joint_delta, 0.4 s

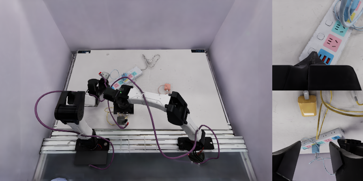R joints 68 126 114 -69 9 -114, 232 118 115, 20 8 -98, -3 100 7, 62. L joints -3 97 30 41 17 9, 396 239 49, 84 -34 -43, -38 -93 0, 0. Camera -182 25 946, 51 2 -86, -1 -100 -2

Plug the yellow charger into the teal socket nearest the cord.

R505531485492504498501 L496509490462492498500
